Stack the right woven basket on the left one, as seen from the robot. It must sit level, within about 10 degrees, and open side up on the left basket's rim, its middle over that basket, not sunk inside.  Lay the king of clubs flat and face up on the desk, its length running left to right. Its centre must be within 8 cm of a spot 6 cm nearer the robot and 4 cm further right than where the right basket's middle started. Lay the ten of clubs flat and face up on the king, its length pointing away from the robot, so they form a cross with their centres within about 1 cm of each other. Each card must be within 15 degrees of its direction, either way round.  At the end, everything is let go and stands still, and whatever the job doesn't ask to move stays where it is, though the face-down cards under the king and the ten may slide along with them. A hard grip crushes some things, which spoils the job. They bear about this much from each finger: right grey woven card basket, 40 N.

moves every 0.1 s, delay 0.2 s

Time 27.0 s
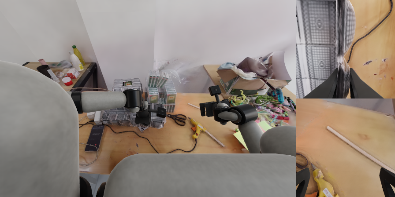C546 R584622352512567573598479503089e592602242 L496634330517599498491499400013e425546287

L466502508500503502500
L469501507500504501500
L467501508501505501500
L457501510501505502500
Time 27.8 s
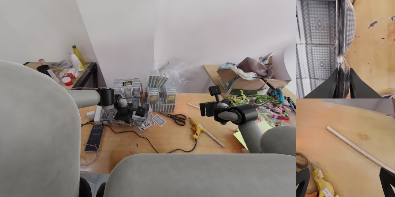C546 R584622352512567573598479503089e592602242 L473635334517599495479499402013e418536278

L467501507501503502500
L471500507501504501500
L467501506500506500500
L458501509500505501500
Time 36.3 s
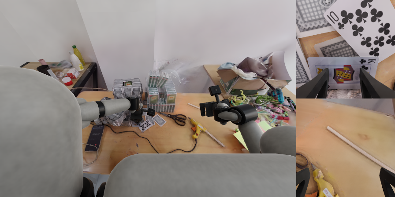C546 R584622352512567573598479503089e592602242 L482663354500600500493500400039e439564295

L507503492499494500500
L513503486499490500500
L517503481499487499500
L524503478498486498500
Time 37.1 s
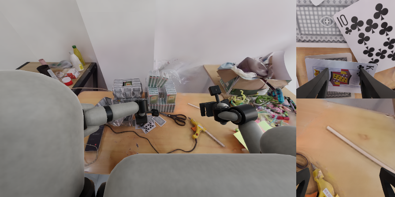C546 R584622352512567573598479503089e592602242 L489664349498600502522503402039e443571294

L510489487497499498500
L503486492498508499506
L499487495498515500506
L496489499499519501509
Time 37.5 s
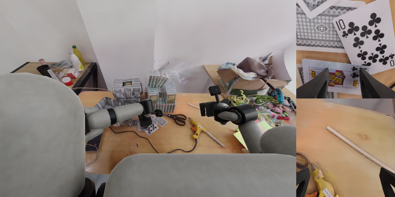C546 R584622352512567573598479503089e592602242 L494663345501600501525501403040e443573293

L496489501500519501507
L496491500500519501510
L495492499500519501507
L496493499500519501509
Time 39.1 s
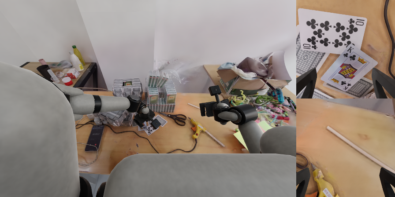C546 R584622352512567573598479503089e592602242 L493657344502600500427501432070e438554296

L499501500500519501500
L499501500500519501500
L499501500500519501500
L498502499500519501500
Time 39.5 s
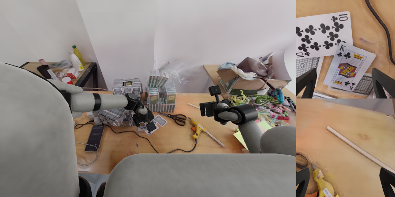C546 R584622352512567573598479503089e592602242 L492658345501600499412501453070e439553297

L498502500500519501500
L499501500500511501500
L499500500501504500500
hold
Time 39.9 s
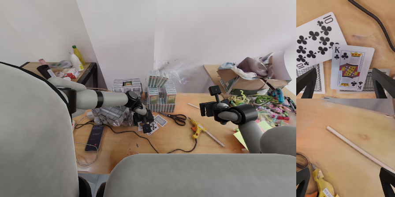C546 R584622352512567573598479503089e592602242 L491659345501600499403500476070e441552299

L498499499
L498499499
L498499499
L499499499
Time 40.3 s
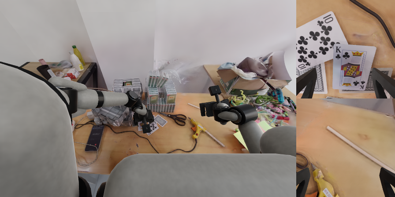C546 R584622352512567573598479503089e592602242 L492660345501600500402501478070e442552299

hold
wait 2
L496503502500503500500
L494506504500505500500
L492508505499505500500
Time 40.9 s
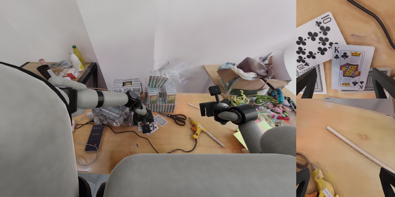C546 R584622352512567573598479503089e592602242 L491660345501600500402501479070e442552300

L496507504499504499500
L501504503
L502504502
L502506502
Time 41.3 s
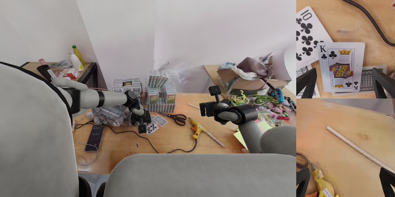C546 R584622352512567573598479503089e592602242 L488662346500600499401500486070e443553300

L502507501
L502506500
L503504500
L503502501500500499495
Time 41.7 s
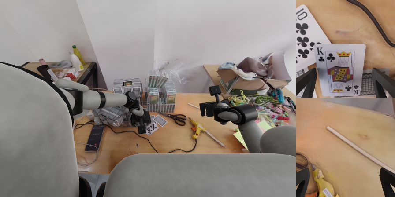C546 R584622352512567573598479503089e592602242 L488665346500600499401500486070e444555300

L502501502500500499495
L502500501500500499495
L503500501500500499495
L503500501500500499495
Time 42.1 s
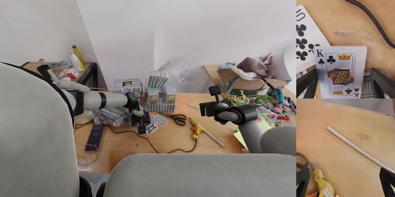C546 R584622352512567573598479503089e592602242 L487665347500600499401500486066e445555300

L503500500500500499495
L503500500500500500495
L502500499500500500495
L501500499500500500495
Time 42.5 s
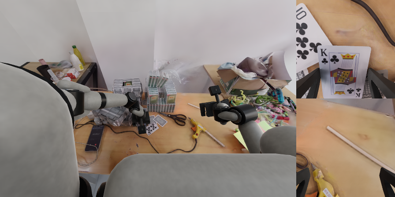C546 R584622352512567573598479503089e592602242 L488665347501600500401500486059e445555300

L500500499500500500495
L500500499500500500495
L500500499500500500495
L499500500500500500508
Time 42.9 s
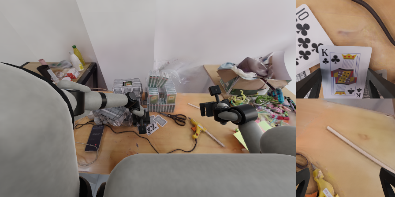C546 R584622352512567573598479503089e592602242 L488665347501600500401501487056e445555301

hold
hold
hold
L502488498500501500500
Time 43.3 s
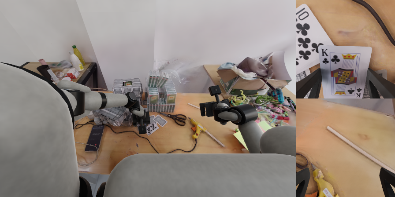C546 R584622352512567573598479503089e592602242 L488665347501600500401501486056e445555301

L504476497500503500500
L509478496500510500500
L508486500501516501500
L512494495501520501500
L518496492500521500500
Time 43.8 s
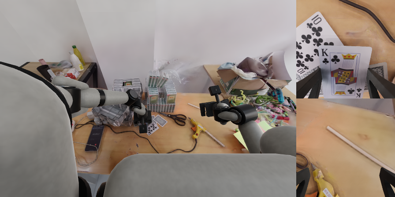C546 R584622352512567573598479503089e592602242 L491659345501600500400501498056e445552301

L516496493500520501500
L515495496501520501500
L515496495501520501500
L515496494501520501500
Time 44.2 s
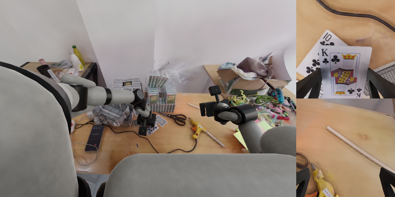C546 R584622352512567573598479503089e592602242 L498660341501600499403502523056e448552303

L515496495501519501500
L515495495500520501500
L515496495500520501500
L515496495501520501500
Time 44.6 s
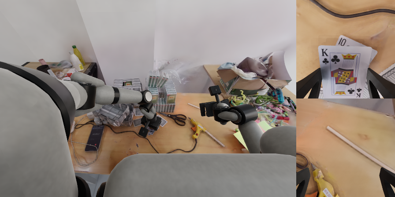C546 R584622352512567573598479503089e592602242 L504660338501600499413501549056e453552305

L515496495501520501500
L515495494500520501500
L516495495501520500500
L515496495501520501500
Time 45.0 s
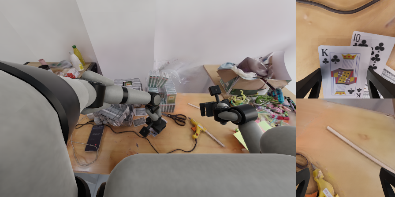C546 R584622352512567573598479503089e592602242 L511659335501600499430501571056e459552306

L514496494501520501500
L517495494500520501500
L516495496501520501500
L516495496501519501500
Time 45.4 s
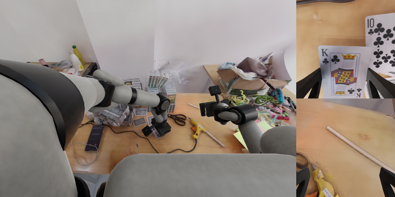C546 R584622352512567573598479503089e592602242 L517659331501600499452502588056e465552307

L513496496501519501500
L513497498502519500500
L507497502502512500500
L502502504501504501500
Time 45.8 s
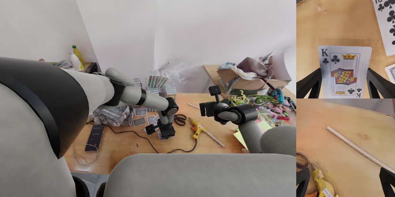C546 R584622352512567573598479503089e592602242 L523659327500600498477502597056e472551308

L498506506e513494500
L498507503501501501500e514494500
L502504500
L503501505
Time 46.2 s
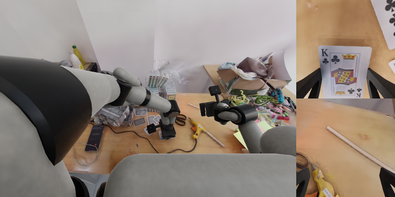C546 R584622352512567573598479503089e592602242 L524662327499600499485501599056e476550308

L500503504
L500505503
L500504502e509497499
L499501502e508494500
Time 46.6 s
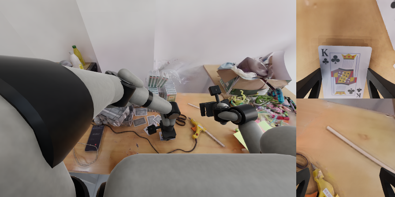C546 R584622352512567573598479503089e592602242 L525663328500600499485501599056e479550308

L499497502
L499496505
L499496505
L499496505
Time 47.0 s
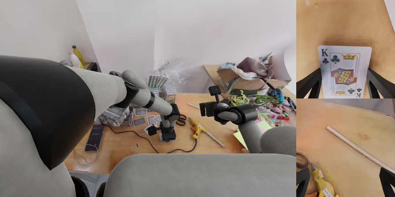C546 R584622352512567573598479503089e592602242 L525665327500600499486501599056e480551308

L499497504
L499498502
L500499500
hold
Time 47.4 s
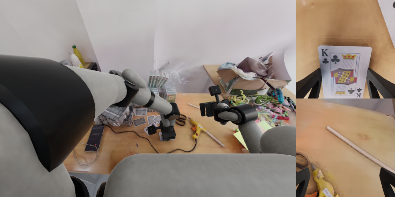C546 R584622352512567573598479503089e592602242 L525664328500600500485500599056e481550308

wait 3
L499500500500501500516
L499500500500501500516
L499499501500501500511
hold
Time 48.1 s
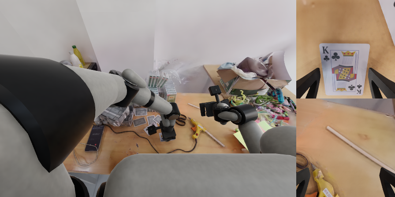C546 R584622352512567573598479503089e592602242 L525664328500600499485501599065e481550308

hold
hold
hold
L496488502500498500500
L493477504500495500500
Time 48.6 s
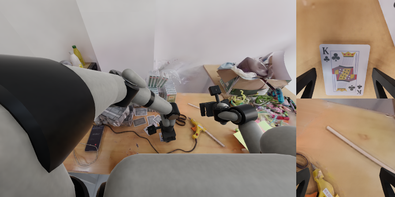C546 R584622352512567573598479503089e592602242 L525664328500600499486501599071e480549308

L484480510500488500500
L475489517501482501500
L468496517500479501500
L471497514499481500500
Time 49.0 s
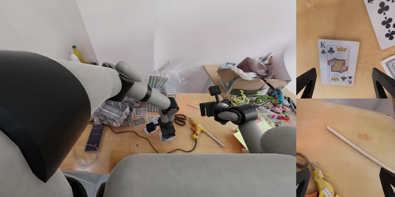C546 R584622352512567573598479503089e592602242 L522658331501600500476500597071e477545308

L483497509499488500500
L486497508499489500500
L486497509500488500500
L484498510500489500500
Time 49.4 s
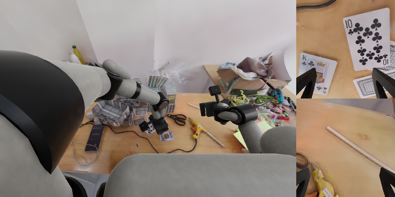C546 R584622352512567573598479503089e592602242 L513658336500600499457501590071e470544308

L483499507499491501500
L492498504499494500500
L495501502499495500500
L495503502500495500500
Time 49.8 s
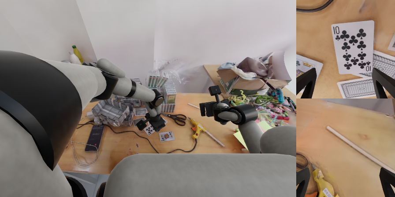C546 R584622352512567573598479503089e592602242 L508657339500600500446500584071e468544308

L494504502500495500500
L495505501499495500500
L495505502499495500500
L497504502499496499500
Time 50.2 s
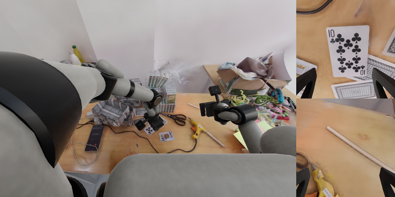C546 R584622352512567573598479503089e592602242 L506658341499600500442500582071e467545308

L500502499499497499500
hold
L502500498
L501500498
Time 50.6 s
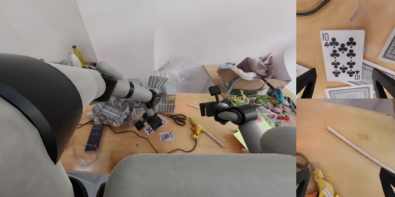C546 R584622352512567573598479503089e592602242 L504659342499600500440500580071e467546308

L502500498
hold
hold
hold
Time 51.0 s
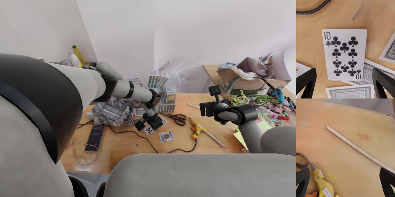C546 R584622352512567573598479503089e592602242 L505659341500600499439500579071e467546308

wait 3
L499504500
L498508499501499501500
L497510499
L499507500
L499506502
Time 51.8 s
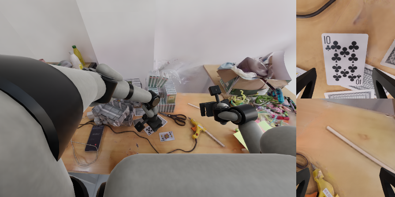C546 R584622352512567573598479503089e592602242 L504661341499600499438500578071e466548308

L501506501
L501506501
L502506501
L501505501
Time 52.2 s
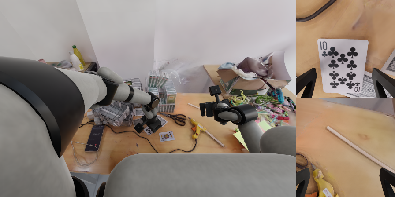C546 R584622352512567573598479503089e592602242 L503664341499600500437499577071e467550308

L501503500501501500495
L502501500501501500495
L503501500500501499495
L501501501500501500495
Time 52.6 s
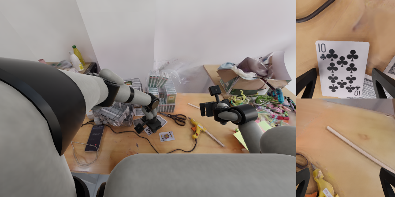C546 R584622352512567573598479503089e592602242 L503665341499600500437499577069e467551307

L501501501501501500495
L501501501501501500495
L501500501501501500495
L501500501501501500495
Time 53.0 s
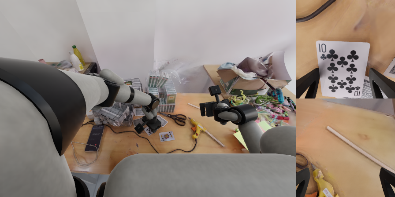C546 R584622352512567573598479503089e592602242 L504665341499600499437500577062e468551307

L501498501501501500495
L500498501501501500495
L500499501501501500495
L500499501501501500495
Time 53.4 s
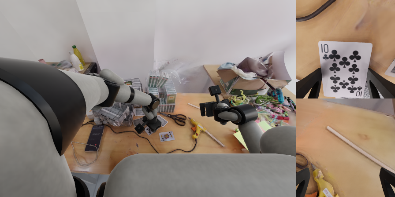C546 R584622352512567573598479503089e592602242 L504665341499600499437500578056e468551307

L501498502501501500495
L501498502501501500508
L501498502
hold
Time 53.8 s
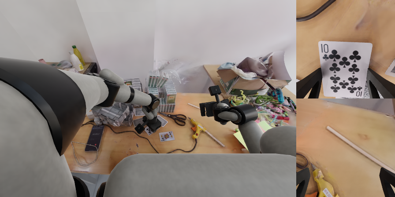C546 R584622352512567573598479503089e592602242 L504665341499600500437500578056e467551307

hold
hold
hold
hold
